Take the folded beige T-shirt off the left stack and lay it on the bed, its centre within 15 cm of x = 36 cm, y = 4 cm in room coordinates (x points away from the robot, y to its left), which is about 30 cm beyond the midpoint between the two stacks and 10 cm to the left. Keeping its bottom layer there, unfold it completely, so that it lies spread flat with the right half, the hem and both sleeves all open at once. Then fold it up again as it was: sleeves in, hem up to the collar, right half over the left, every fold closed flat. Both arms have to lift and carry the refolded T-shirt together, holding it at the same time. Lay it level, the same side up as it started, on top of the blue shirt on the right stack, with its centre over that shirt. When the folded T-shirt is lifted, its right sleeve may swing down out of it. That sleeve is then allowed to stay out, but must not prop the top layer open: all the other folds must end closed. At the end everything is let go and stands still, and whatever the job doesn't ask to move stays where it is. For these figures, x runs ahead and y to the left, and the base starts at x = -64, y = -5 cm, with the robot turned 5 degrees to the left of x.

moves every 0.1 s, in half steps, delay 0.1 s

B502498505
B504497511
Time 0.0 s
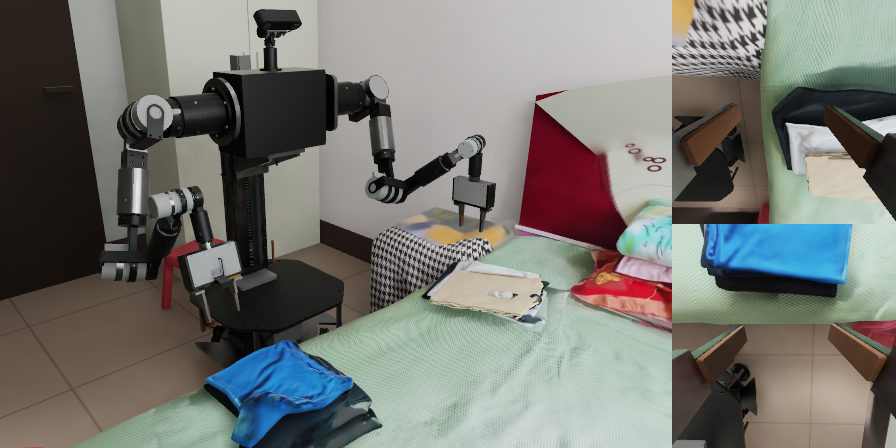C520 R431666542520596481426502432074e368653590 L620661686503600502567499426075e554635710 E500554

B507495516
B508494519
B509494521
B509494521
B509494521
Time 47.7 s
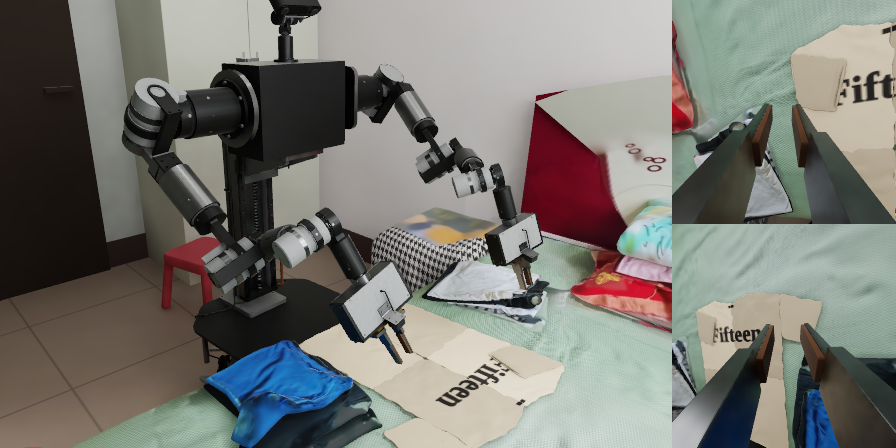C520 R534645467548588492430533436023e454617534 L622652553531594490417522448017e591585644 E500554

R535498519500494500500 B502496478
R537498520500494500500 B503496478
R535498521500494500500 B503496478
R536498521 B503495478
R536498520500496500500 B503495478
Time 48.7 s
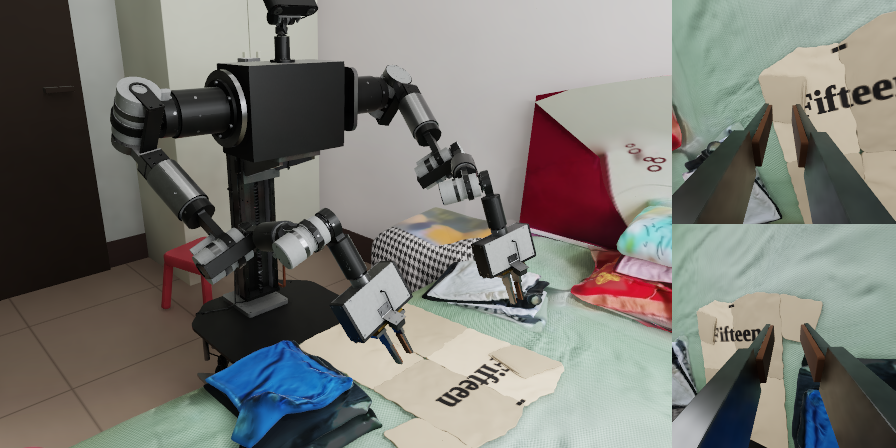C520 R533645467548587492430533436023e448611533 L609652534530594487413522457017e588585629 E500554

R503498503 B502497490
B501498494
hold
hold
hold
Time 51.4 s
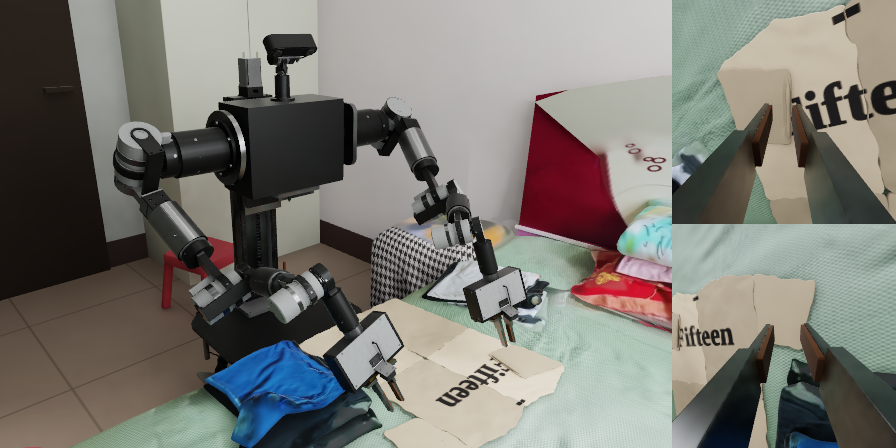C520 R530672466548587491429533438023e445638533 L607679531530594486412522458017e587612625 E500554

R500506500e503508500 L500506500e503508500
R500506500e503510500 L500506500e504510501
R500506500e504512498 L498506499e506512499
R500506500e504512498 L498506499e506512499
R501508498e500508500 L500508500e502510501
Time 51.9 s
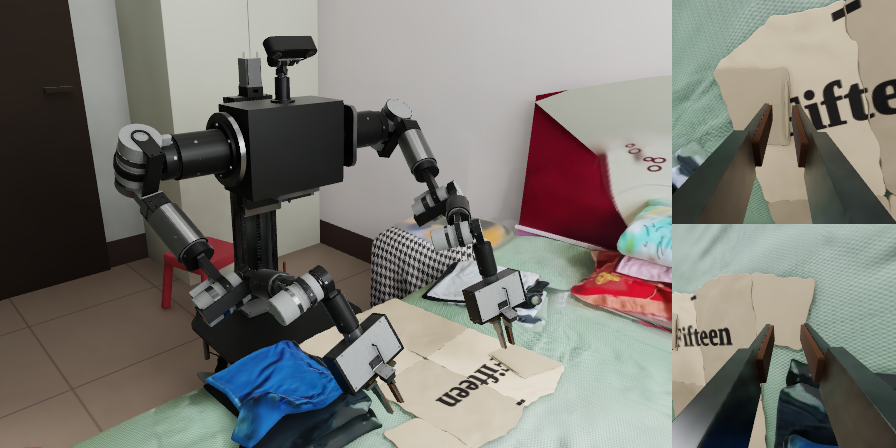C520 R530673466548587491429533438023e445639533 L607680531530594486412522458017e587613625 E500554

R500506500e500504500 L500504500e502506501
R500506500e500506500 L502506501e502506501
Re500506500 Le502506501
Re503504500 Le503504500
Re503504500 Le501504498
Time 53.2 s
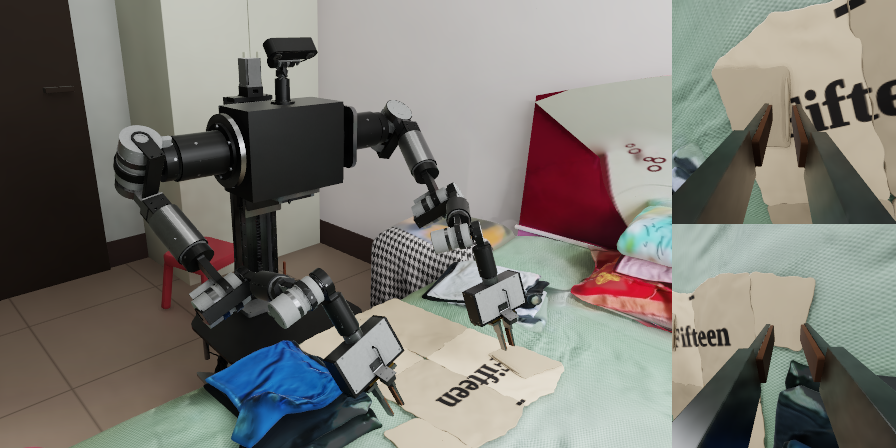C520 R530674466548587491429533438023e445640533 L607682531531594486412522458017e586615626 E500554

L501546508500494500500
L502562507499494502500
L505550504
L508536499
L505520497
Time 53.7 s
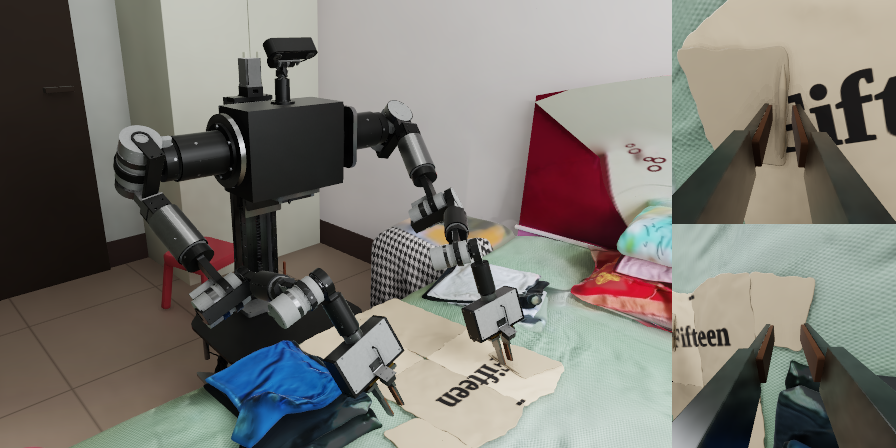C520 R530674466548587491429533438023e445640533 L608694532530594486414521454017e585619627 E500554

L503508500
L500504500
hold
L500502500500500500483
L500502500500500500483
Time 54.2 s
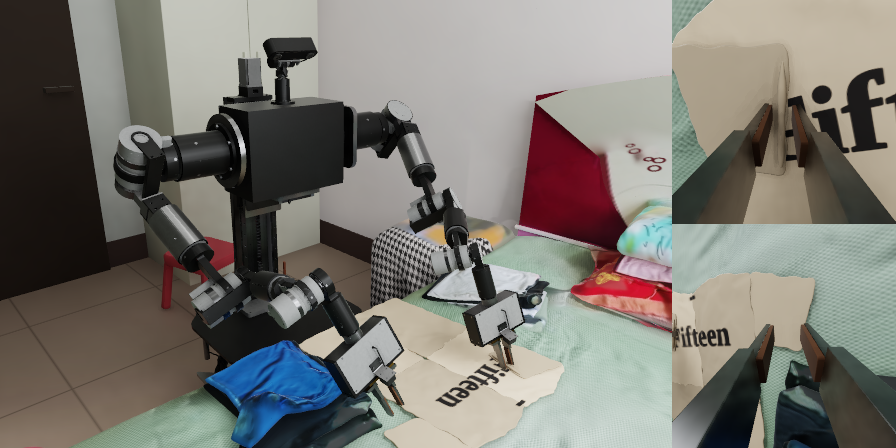C520 R530674466548587491429533438023e445640533 L608695532531594486414521454008e584618626 E500554

L500502500500500500494
L500502500500500500494
L500502500500500500495
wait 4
L500496500497500503495
L500492500495500506495
L503478503482500519495
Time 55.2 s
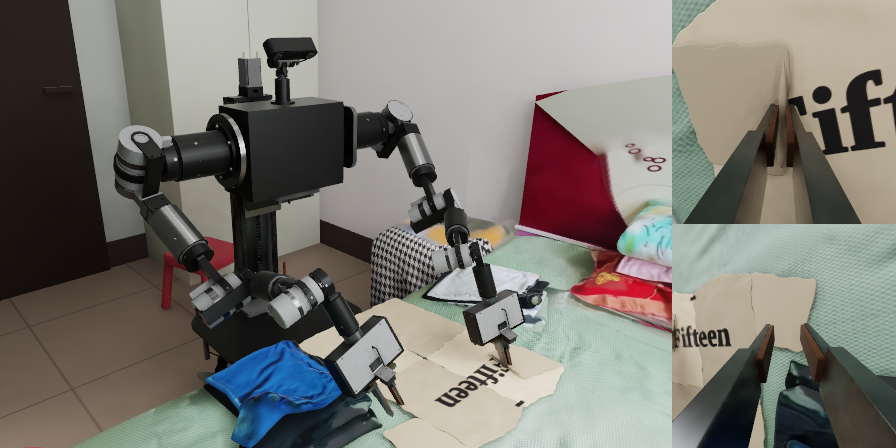C520 R530674466548587491429533438023e445640533 L608694531528595484413518454006e588622631 E500554

L503464505470502530495
Re489506488 L511460512465502536495
Re487506487 L513454516462502541495
L519454521459502541495
L525456526459500541495
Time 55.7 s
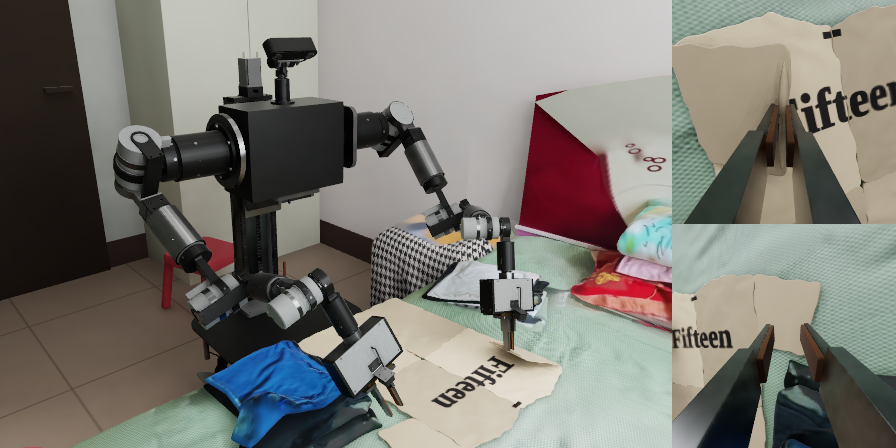C520 R530674465548588491429533438023e444640532 L609681533493587451414470459006e603636651 E500554

L529462531460500542495
L530468532460502542495
L535472536460502542495
Re489506488 L537476537460502542495e490540556
Re487506487 L539484537462502541495e481534539
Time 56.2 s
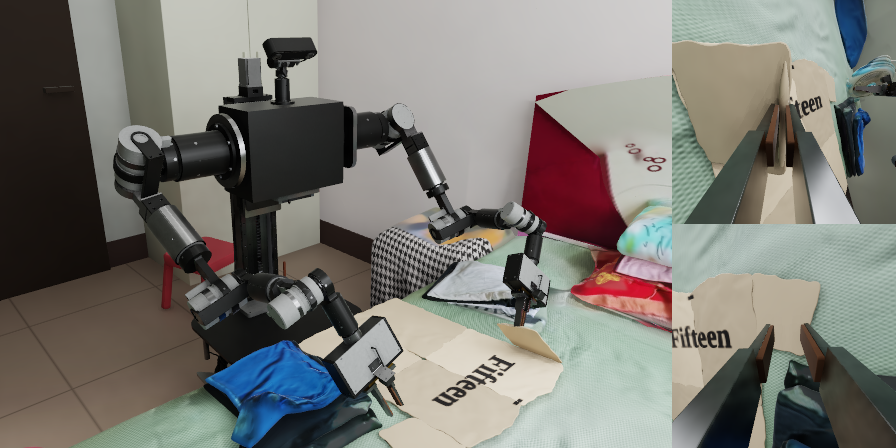C520 R530674466548587492429533438023e443640531 L618671542462551423436425483006e608648672 E500554

L539488537462500541495
L528494526473500530495
L515498513486500517495
R503502505 L506496505496500505532
R508502509 L502500501503500497532
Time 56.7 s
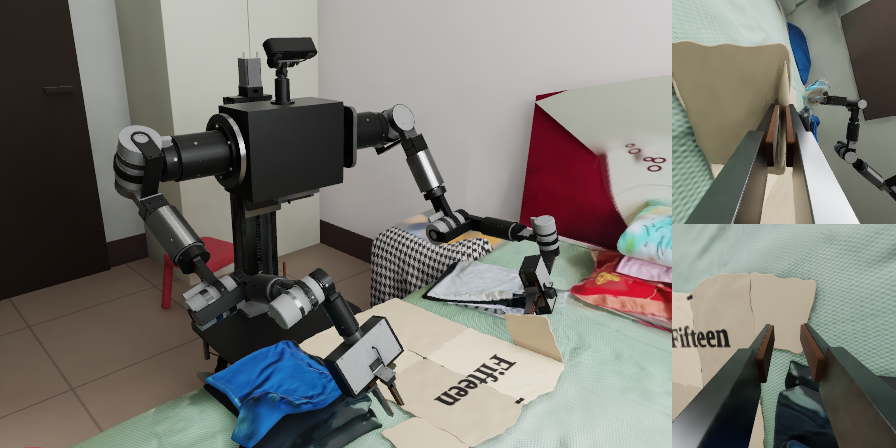C520 R530674466548587491429533438023e443641531 L623669548453524415454411500023e606651677 E500554

R525504526500498497500 L497506497519498480514
R541506541501498493500 L494512498535498464500
R551508552501500493500 L492514501540498458500
R555508556501500493500e502512523 L493514496542498455500e518474471
R555508556501500493500e500512518 L499512502541498456500e511470458
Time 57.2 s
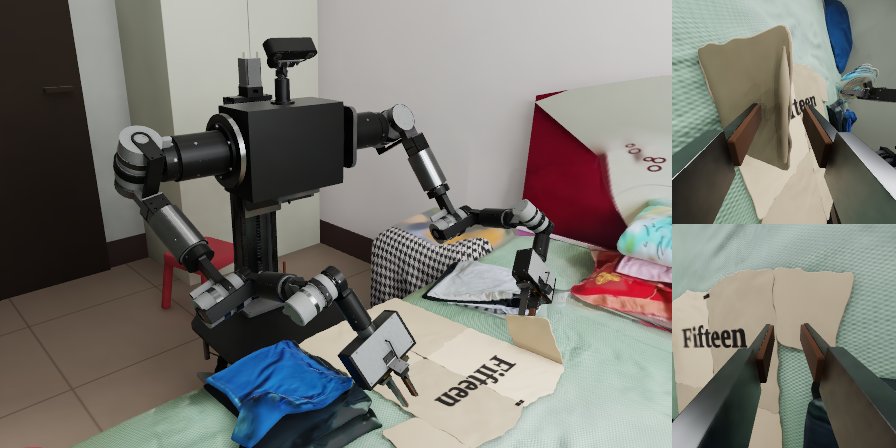C520 R542675477553584492431537437023e445642538 L622673549469563429429435473037e611647676 E500554

R552510553499500494500 L505506507539498459500
R554510557501500493500 L527504524529498467500
R554510557501500493500 L545500539521498474500
R554510557501500493500e503506515 L550502546518500481500
R554510554501500493500e499506507 L552500547514500486500
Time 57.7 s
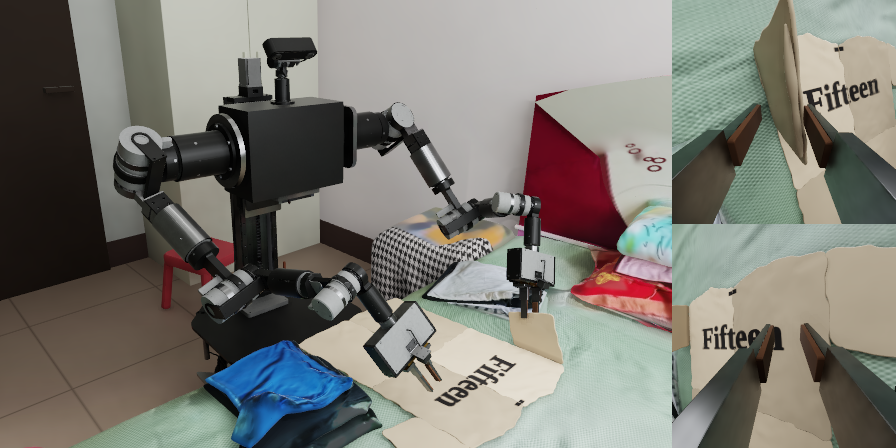C520 R557677492559580491434542438023e448643545 L630675556491586450415467459037e616640671 E500554

R546516545499500494500 L553500549508498491500
R541520544501500496500 L552500547e513506534
R539522544501500496500 L541508538503490503513e502510520
R538522542499500494500e499504502 L530514527506478505513
R535522539501500496500e497504495 L516524513514460509500
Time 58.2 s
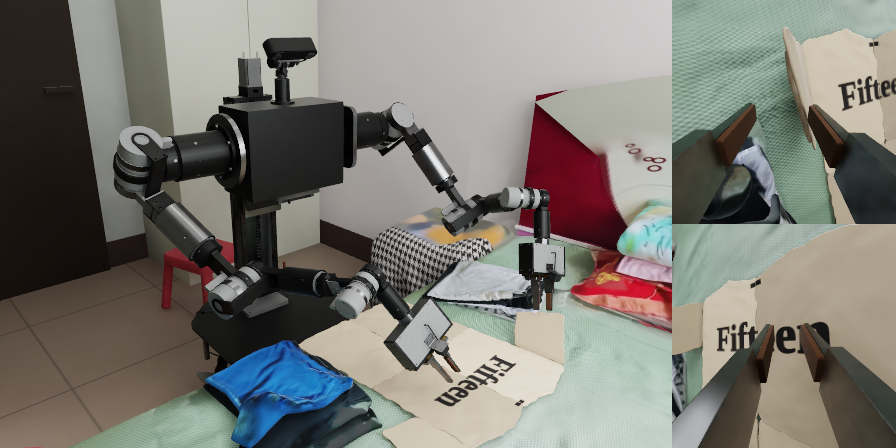C520 R570682504563577491436545438023e449643549 L642676568497589454419472449049e618639675 E500554

R530522530501500496500 L503532500518448512500
R519514521 L496532492515448513500
R508508512 L495532493515448513500
R503504505e494502482 L497520495512464507500
Re491504477 L498510496507480504500
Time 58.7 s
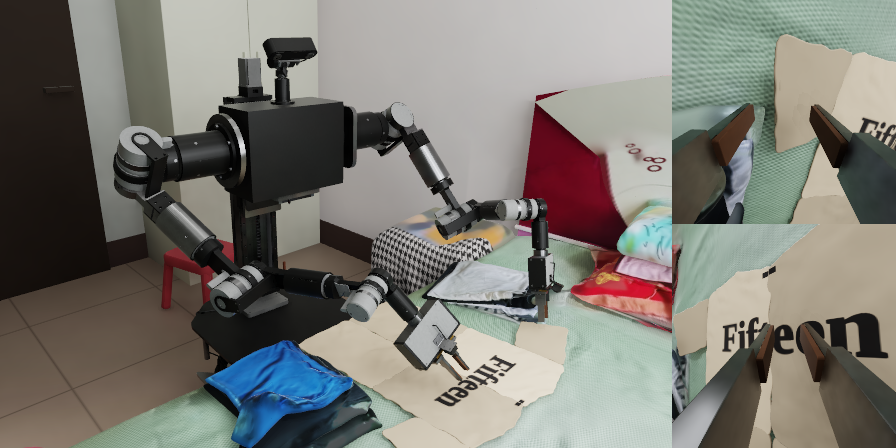C520 R575684509565575491437547438023e450644549 L643684568506595470454476415049e613640667 E500554

R498504496 L500504497503492503500
R498504499
hold
hold
hold
hold
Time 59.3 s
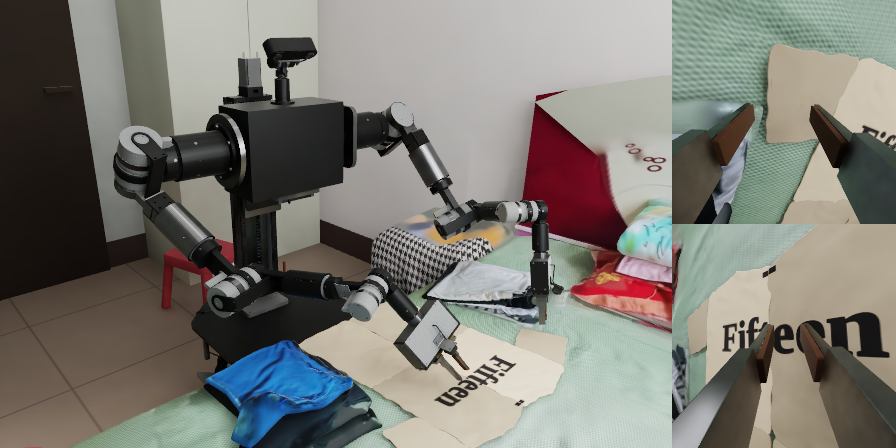C520 R574685509565576491437547438023e448644547 L642684567506596471457476413049e611640664 E500554

R500516500 L498516499
R500530500 L497530497
R499536502 L494538498
R500540503500502500500 L493544496
R499528502 L494530498
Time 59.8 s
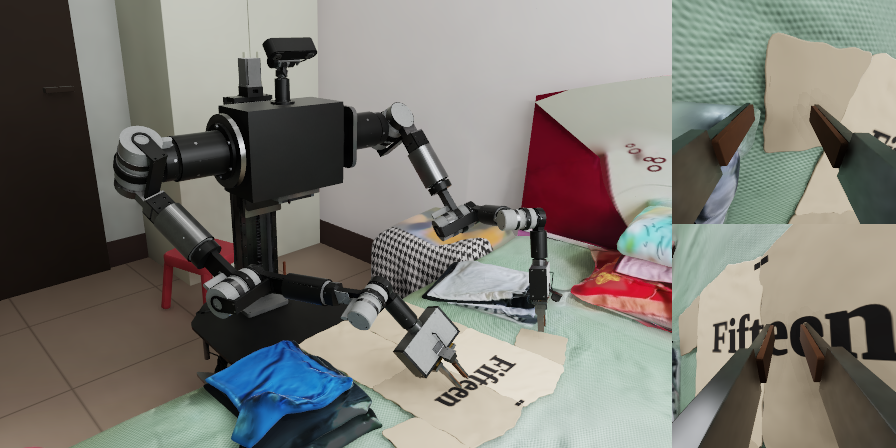C520 R575692509565575490436547439023e448645547 L642692566506596471457476413049e610641665 E500554

R499514502e492504481 L497516500
R500506500e492502478 L494508495
R497504497 L490502490
R498504499 L490500490
R498504499 L489500491
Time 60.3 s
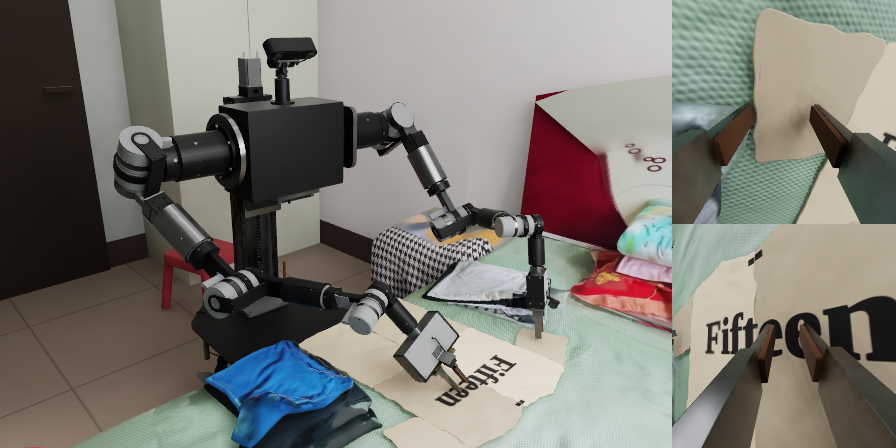C520 R575693509565575491437547439022e447645545 L640694565506596472457477413050e609642664 E500554

L491490492
L494478495496500502500
R499504502e495500483 L491460492491500505500
R499504502e494500482 L488448490488500508500
R497504500 L481442482484500507500
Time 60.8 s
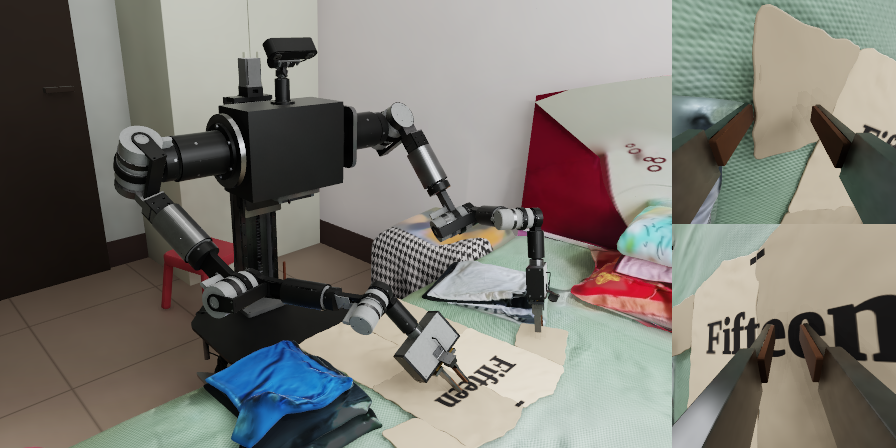C520 R575693509565575490437547439022e446645543 L638686564503594466458471414051e608642664 E500554

L475440477480500509500e486512499
L464446471481500510500e479512491
L458448463482500509500
R499496502 L450458457484500510500
R499488502e499496486 L447468451484500510500
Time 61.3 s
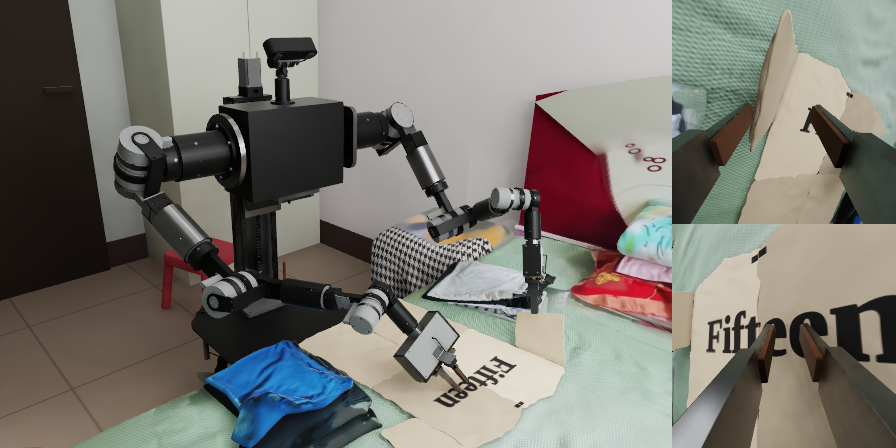C520 R575693509565575491437547439022e446645542 L629670555496586450461453421051e604644662 E500554

R500476500e498496483 L444484449485500509500
R500468497 L444496449486500507500
R484458482500502503527 L442508450493500505500
R467448465501506508527 L445514450
R441464433501510514507 L442496445503500497473
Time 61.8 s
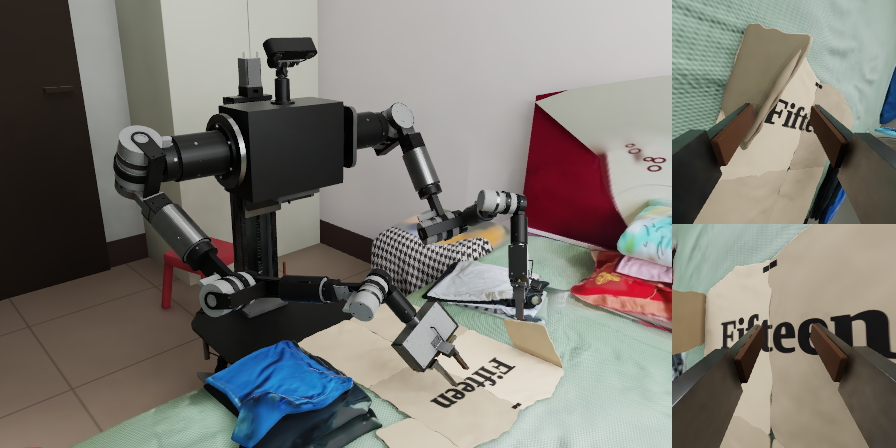C520 R570683506562578490433545441049e445644537 L613669540491581442463444426050e596645655 E500554

R421482407503514518500 L439482445504502495473
R416486397503516518500 L435508444502510491490
R416486400503516518500 L432538447500516487500
R416490403503516518500 L430550450497516487500
R419492403503514518500 L430552450497516487500
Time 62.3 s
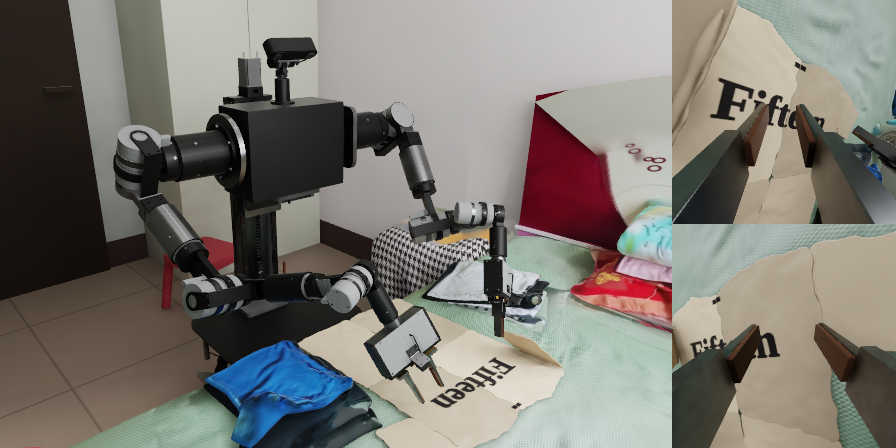C520 R547679480545588485418533453049e441639524 L595674524494582443451448430023e588641645 E500554

R431510417502512517500 L430552450499518486500e482488478
R442526432501510514500 L431550449499518486500e486482476
R460524454502506510500 L448538463499512489500
R476514473501504506500e502498501 L460526473499508492500
R489508488e505502509 L480516486
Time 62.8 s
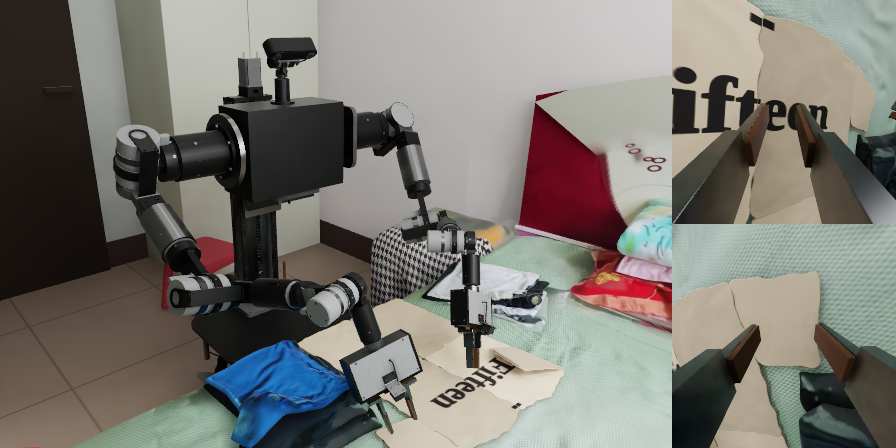C520 R533683463532593483411524461049e438635516 L579686513495582443436453438023e582640640 E500554

R500504500 L496504499e511494499
Le514494501
hold
hold
hold
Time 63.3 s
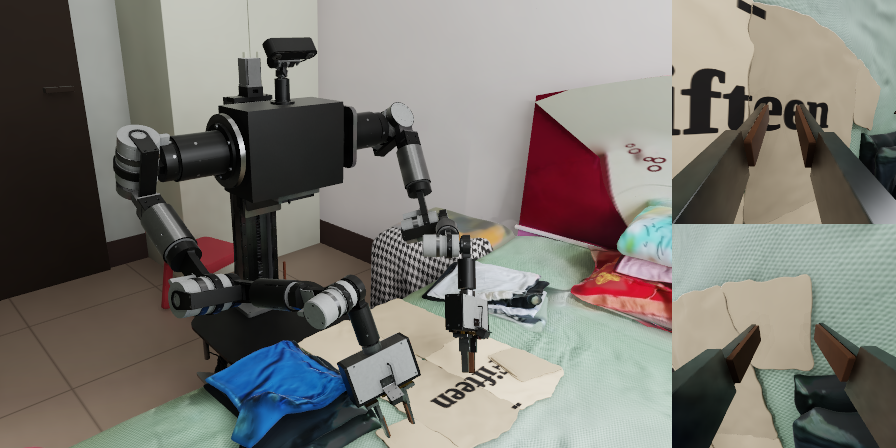C520 R532684463532593484411524461049e438636517 L578686512495582443436454439023e583639639 E500554

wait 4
R496514502500502500500 L495514496500502503500
R492528501 L492526494500504503500
R490538502500504500500 L492532494
R492542504 L492538494500504500500e513492497
R496530502 L494526498e521488499
R499516502 L503512500
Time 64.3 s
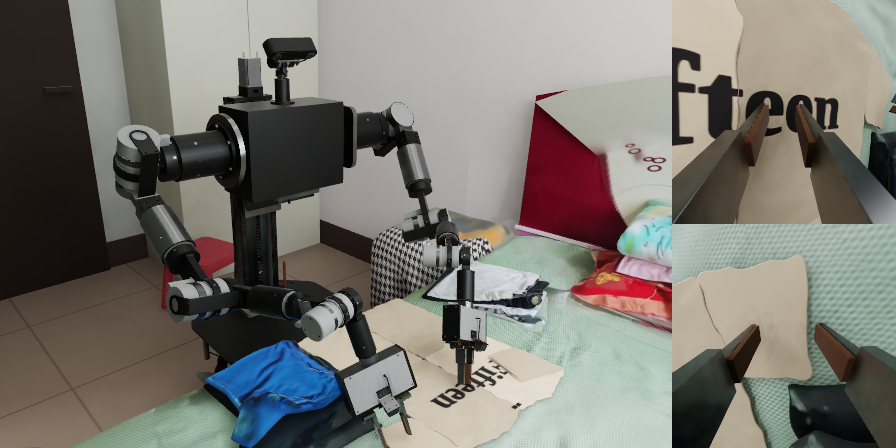C520 R531692463532593483410524463049e436639519 L576693511492582443435453441023e583637638 E500554

R505508507 L500506500
R510502510e513500516
R511500509e515500517 Le516492500
R511502512 Le518490500
R508490509501502498500
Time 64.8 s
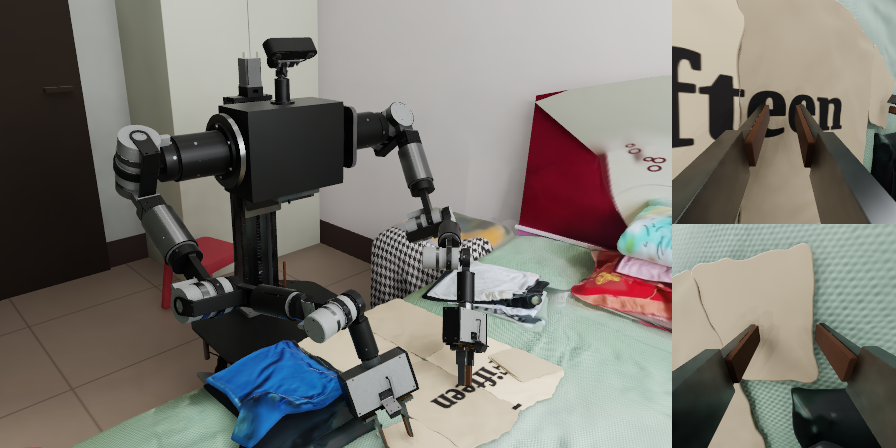C520 R532693465532593482410523462050e438639521 L577694510493582443434453441023e586636638 E500554

R505478507
R508462509505500491500
R511448512506500487500
R517444517508500484500
R524442522509500479500
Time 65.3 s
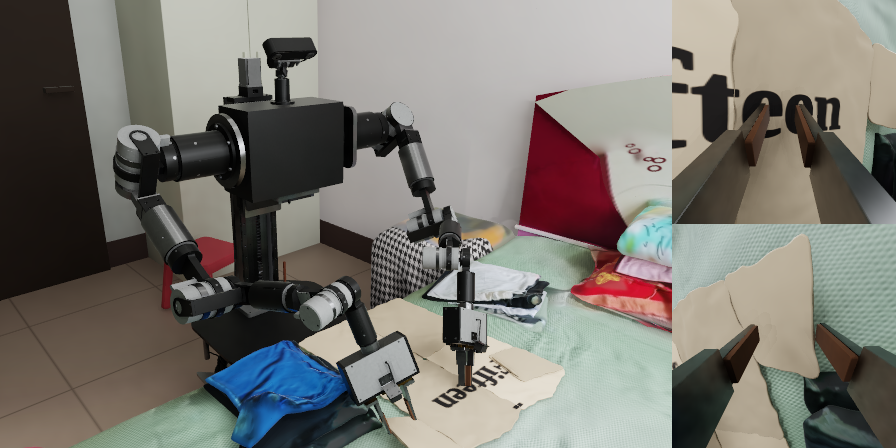C520 R535681467540591486413533464051e438639522 L577694510493582443434453441023e586636638 E500554

R532444531508500481500e511506522
R538450536508502484500e519502528
R546460545509500482500
R549468550508500481500
R552486553507500485500 Le508494499
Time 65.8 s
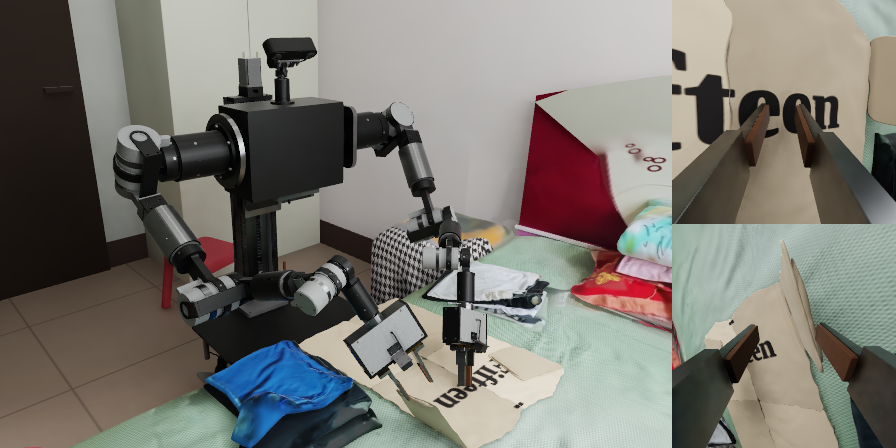C520 R546667477557582492421551467050e441640527 L577694510493582443434453441023e587636638 E500554

R554500554507500488500 Le508494499
R548510555505500494500
R541510554
R512488564495502512500
R485466575492502522500
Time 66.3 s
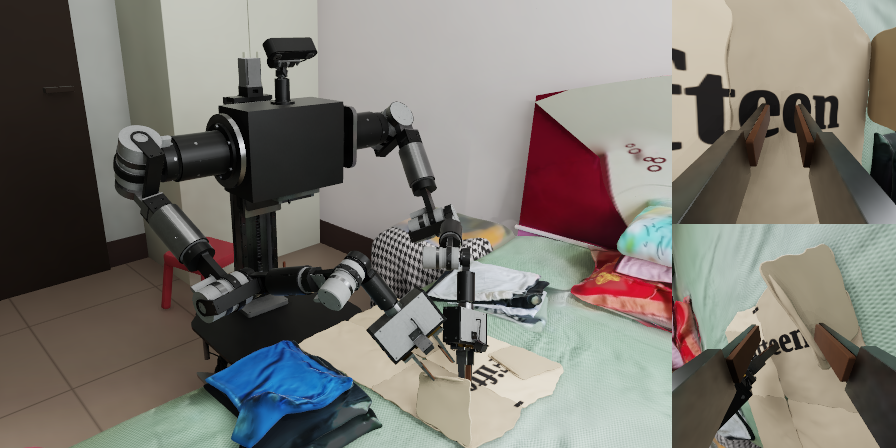C520 R557667494557582494421552469049e446642537 L577694511493582443435453441022e587635638 E500554

R464458592500514513500
R443462608507528504500e485544553
R433476616509530502500e476550555
R431484616509532502500
R432508620512534502500
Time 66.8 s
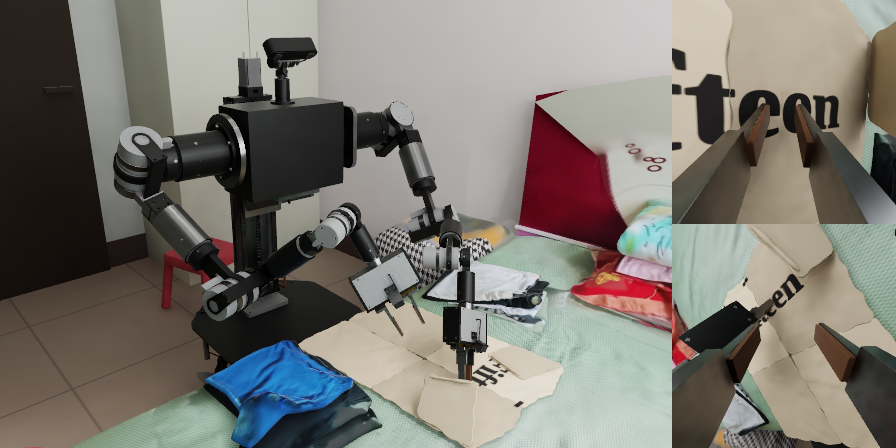C520 R541658523548587486412547492049e444650551 L577694511493582443435453441022e588635638 E500554

R430528624513532500500e460552571
R430542621512530502500e448552561
R432552612509528502500
R433558613510528500500
R433564613512526502500e433542569
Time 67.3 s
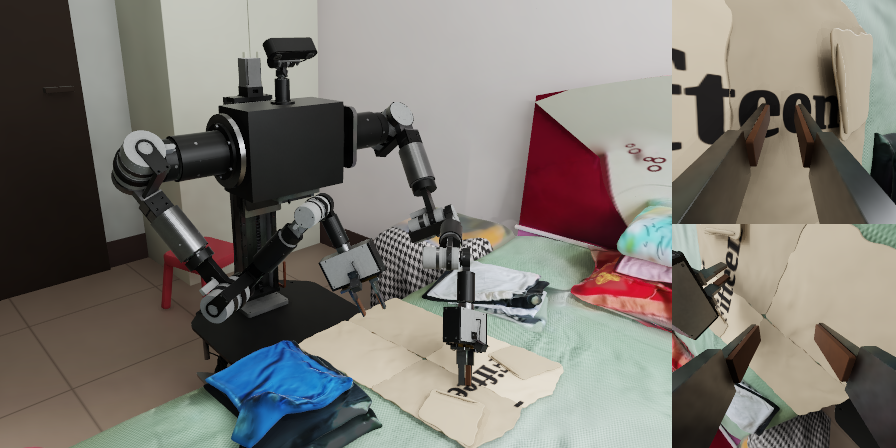C520 R522669555542589481414546524049e431662573 L577694511493582443435453441022e588635638 E500554

R434564612510526503500e432536555
R434562606509526502500
R441550597507514501500
R449542585503506503500
R463530560e462516505
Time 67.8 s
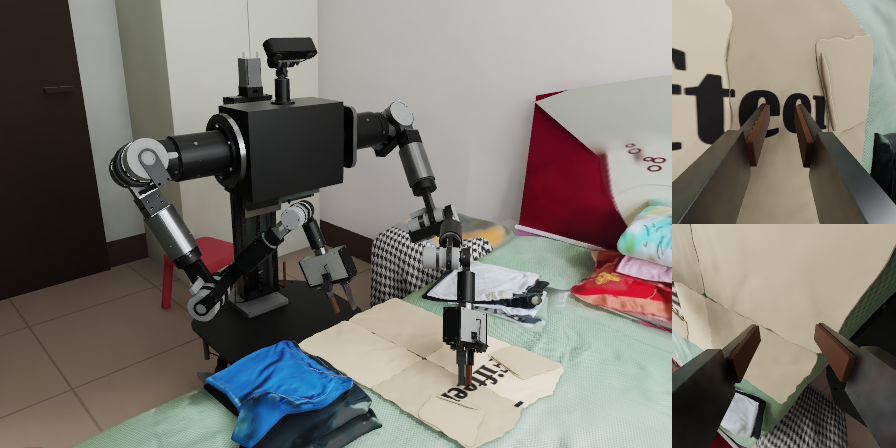C520 R506684582537591480420542542049e416670589 L577694511493582443435453441022e588635638 E500554

R476520542e476512485
R489510517
R496502505
hold
hold
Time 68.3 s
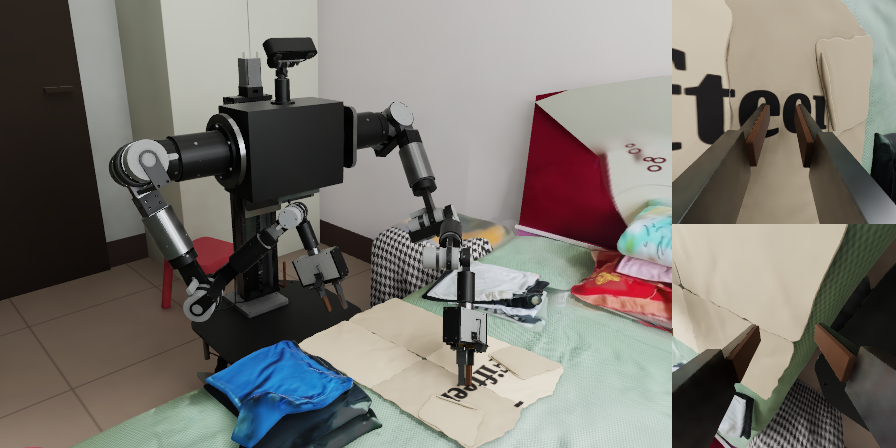C520 R502686588537591480420542542049e409672589 L577694511493582443435453441022e588635638 E500554

R501514496497502495500
R501528493495502491500
R495542491495504488500
R495550488491508485500e438520475
R496538489493508489500e459514477
R502522491494506492500
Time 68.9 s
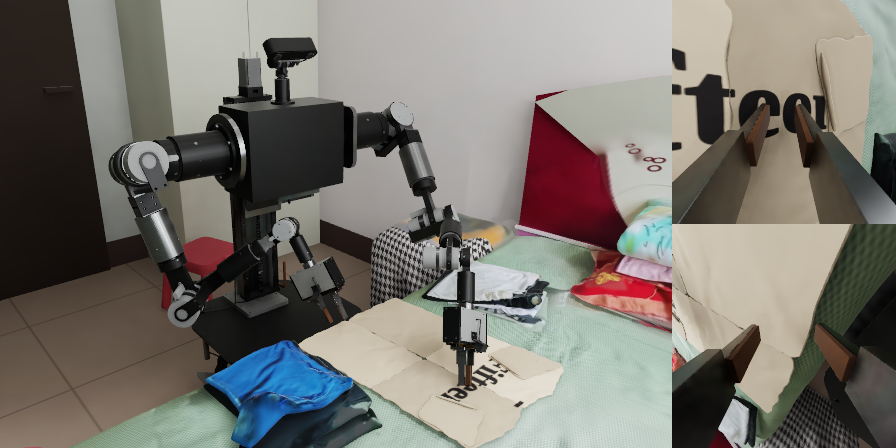C520 R503695585547584472428554543049e400675586 L577694511493582443435453441022e588635638 E500554

R508510491495502496500
R510504488
R506486489500500497500
R504468493
R505450494497496495500
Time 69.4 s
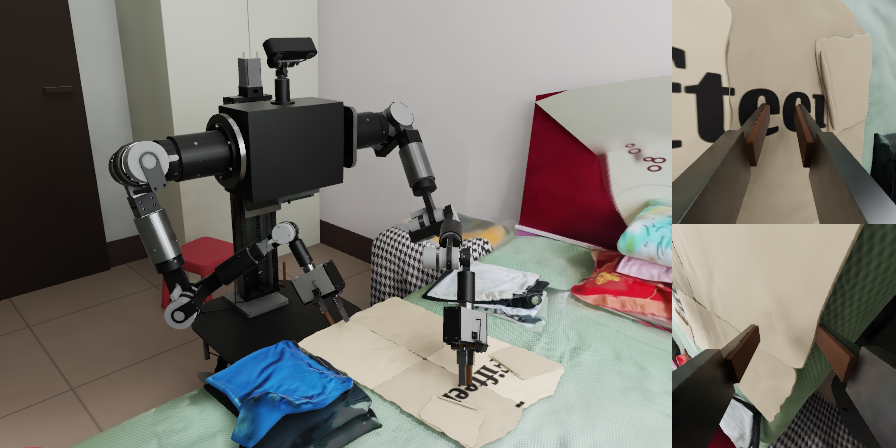C520 R504694583548582470430557543050e400676584 L577694511493582443435453441022e588635638 E500554

R508432494496494492500
R512418489496490492500
R517408483495486493500e554488469
R523404475495488493500e569482463 L508488506
R531402468498488493500 L513472513
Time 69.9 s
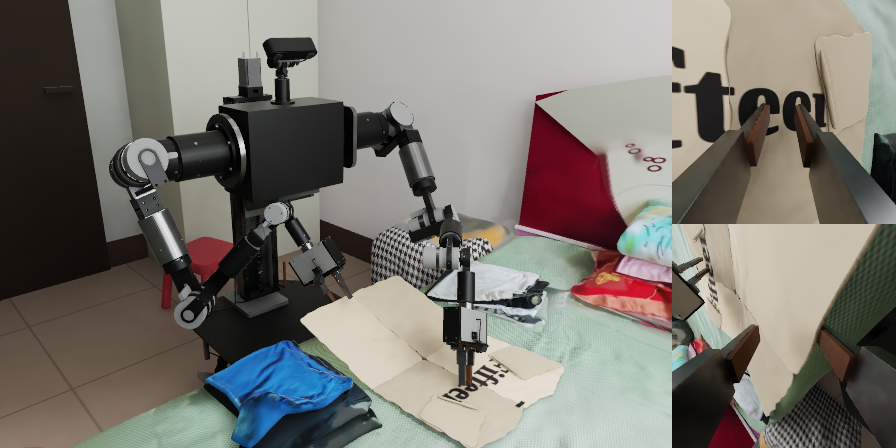C520 R508671579556578472430563533050e411672579 L577693511493582443435453441022e590635639 E500554

R536406462498492493500 L537444533503500500500
R540408458498498493500 L561424552506502499500
R545412454498500493500 L576420562504502498500
R549416450496500492500e576454438 L584422571505502497500e564490542
R550424445496500489500e563456422 L586448581510502498500e556494543
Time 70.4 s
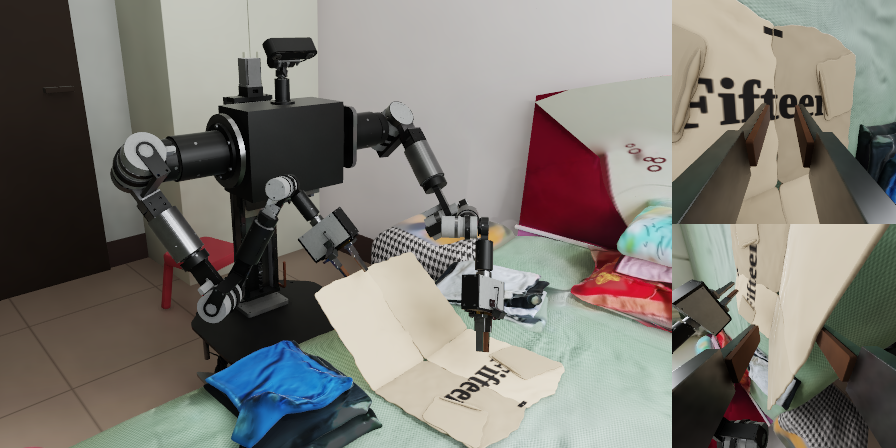C520 R519646567562574473432567530050e431663570 L593674526493585448433457439022e604632648 E500554

R555426436493500487500 L584470587513502497500
R562434430493500487500 L586492594514504496500
R569440425494500488500 L587506596515506497500
R574452416494500488500e523462421 L579516587514504499500
R579460409494500485500e513466415 L573522575510502498500e525512549
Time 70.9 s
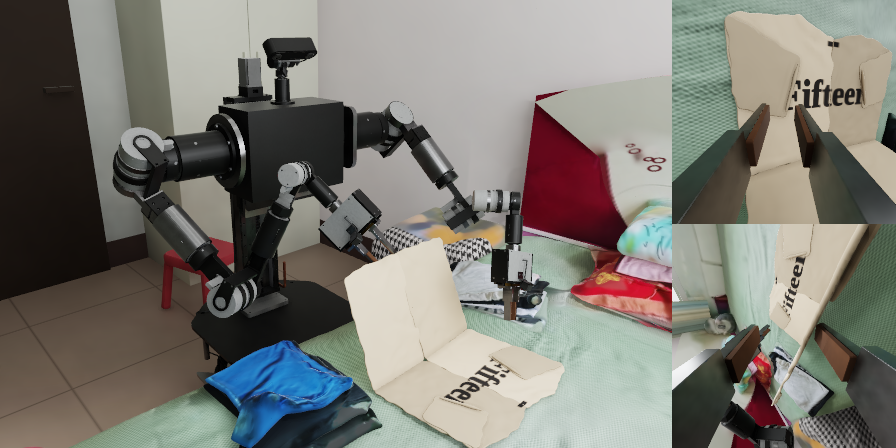C520 R537629547571563470442577525050e442653554 L616672551493591460430467437022e618631661 E500554

R580476405493502487500 L560534559505500497500e510524544
R581490406493502487500 L544544544
R579506407493500489500 L530536530
R576520407495498491500 L519524518
R533534421488482511500 L508512509
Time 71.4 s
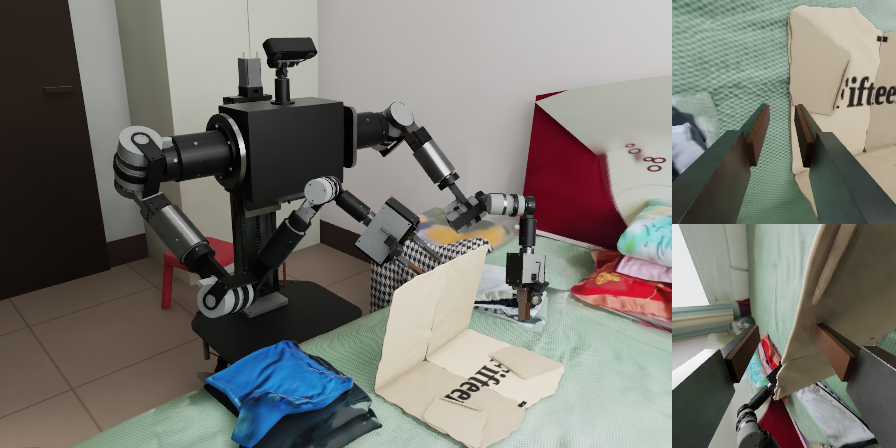C520 R561627521579551466453586520050e442646537 L628680562494592462430469436022e621634671 E500554

R486546435483466533500 L502504504
R474542434481460539500
R467544437480458540500
R470554442482464534500
R472564446485468531500e498486480
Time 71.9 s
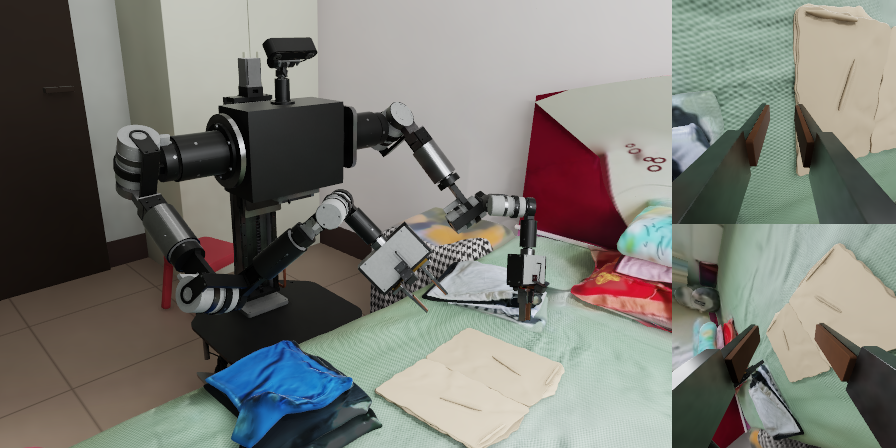C520 R554641505566573483425564482050e438638519 L628681563494592462430469436022e622634672 E500554

R473576454487472528500e498500499
R478584461491476524500
R476586460490476525500
R474584459488478524500
R476584457489478522500e505502507
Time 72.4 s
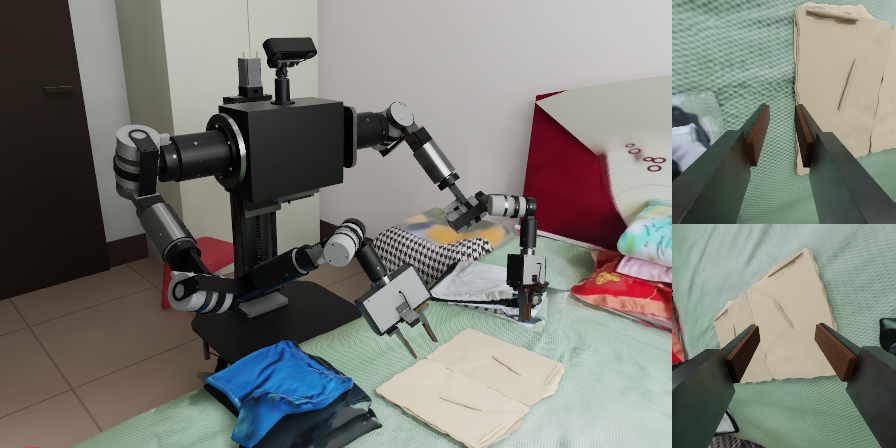C520 R547664493549586488420540455050e437636515 L628681563494592462430469436022e622635672 E500554

R476586460490476525500e513500513
R483568473492482519500
R488546477494488513500
R493524489498494506500
hold
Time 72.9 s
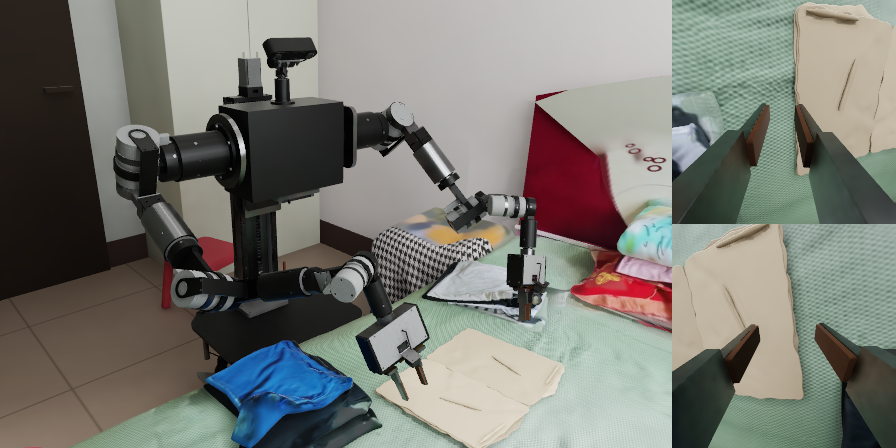C520 R543679486537592489423524441050e438635516 L628681563494592462430469436022e621635671 E500554

hold
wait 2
L485508487
L471516476500498500500
R506512499500498500500 L454528462502494501500
R511526499 L438536449502494501500
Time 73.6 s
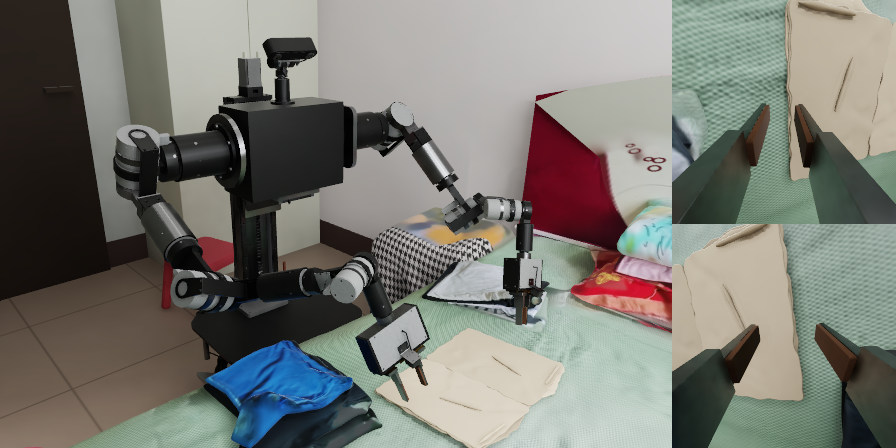C520 R544680485537592489423524441050e438636516 L622684558495592462431469434022e618636668 E500554

R517542501501496498500e517508527 L443538453499496502500
R524554502e520508532 L453540459
R521548506504498498500 L471532476
R513538503 L486522491e478514489
R507526501501498498500 L495514496e484512495
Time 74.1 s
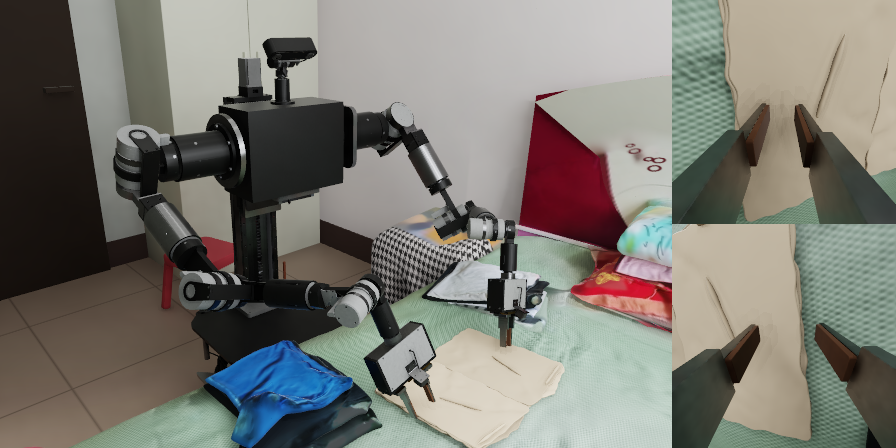C520 R548692485539592491425526440050e441637521 L612693549495592462432469433022e610639661 E500554

R503514503 L497508497
R505506507 L500504500
R510502510e513502519
R511502512e515500520
R513502516
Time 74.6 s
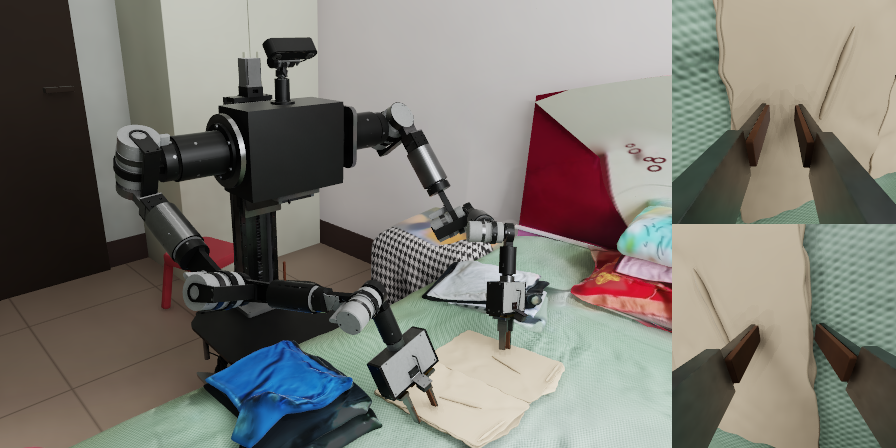C520 R550694487540591492426527439050e442637523 L611694549495592461433468433022e608640660 E500554

R506490508504500495500
R502480504508500494500
R502456504514500486500
R505432507519500477500
R510418513520500472500e485518506
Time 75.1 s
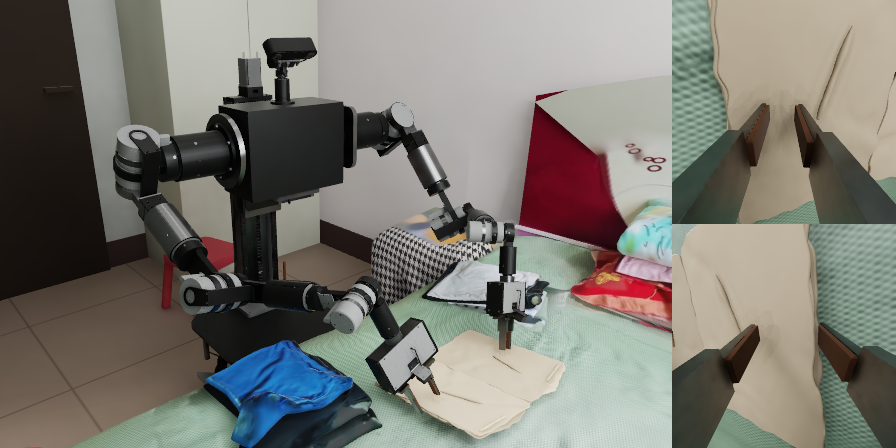C520 R551684489550587501429541442050e441638523 L612694549495592462432469433022e608641660 E500554

R516408521521500471500e494514513
R528408533517502475500
R532408539512504479500
R543414548508506481500 L502496504
R551422554504508483500 L505488507
